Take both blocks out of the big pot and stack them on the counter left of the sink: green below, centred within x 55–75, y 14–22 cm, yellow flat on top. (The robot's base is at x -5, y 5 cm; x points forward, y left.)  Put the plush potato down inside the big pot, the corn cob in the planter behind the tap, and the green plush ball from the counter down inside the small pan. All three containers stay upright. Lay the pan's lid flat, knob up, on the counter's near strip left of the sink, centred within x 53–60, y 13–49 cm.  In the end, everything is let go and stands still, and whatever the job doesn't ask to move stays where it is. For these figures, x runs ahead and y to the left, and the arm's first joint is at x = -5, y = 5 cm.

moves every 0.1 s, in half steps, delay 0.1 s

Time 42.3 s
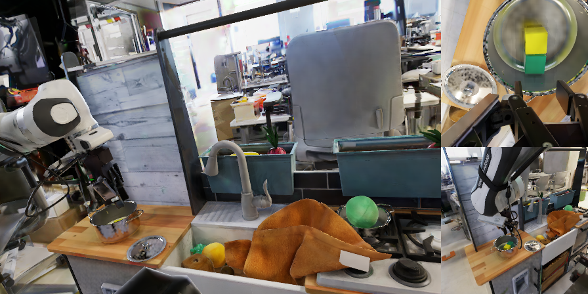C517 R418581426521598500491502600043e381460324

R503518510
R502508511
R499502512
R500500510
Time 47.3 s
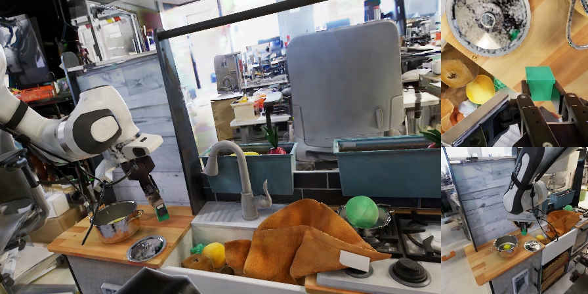C517 R446588420518598508461499592029e396458326

R507492505500494497490
R508494503
R506494502
R504496501
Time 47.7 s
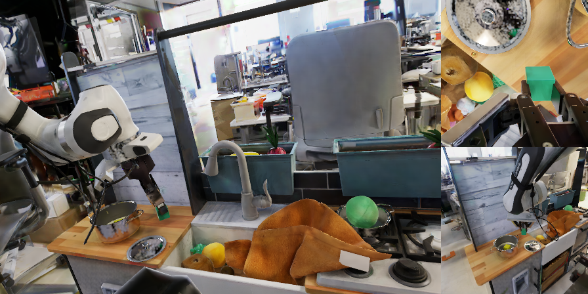C517 R446588420519598508459500591029e396458326

hold
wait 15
R501520498
R502542501
R503550502
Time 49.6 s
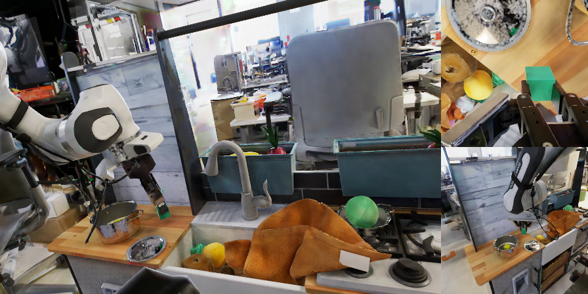C517 R446588420518598508459500591029e397458326

R508556506
R511554512
R510550517
R511538520
